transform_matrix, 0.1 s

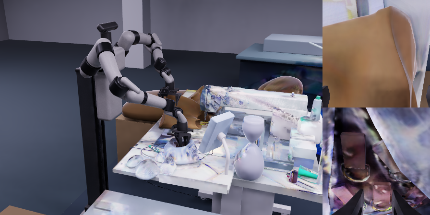R 478 -124 40, 12 -18 -98, 77 63 -2, 26. L 305 171 169, 0 -1 -100, -100 3 0, 89. Camera 894 -1665 843, -31 89 -34, 94 33 0
right matrix: -0.623 0.774 0.118 0.478 0.754 0.633 -0.176 -0.124 -0.211 -0.021 -0.977 0.040; gripper: 0.026
left matrix: -0.031 -1.000 -0.002 0.305 -0.999 0.031 -0.012 0.171 0.012 0.001 -1.000 0.169; gripper: 0.089

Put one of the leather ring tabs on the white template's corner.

right matrix: -0.625 0.770 0.128 0.479 0.753 0.638 -0.164 -0.120 -0.208 -0.006 -0.978 0.033
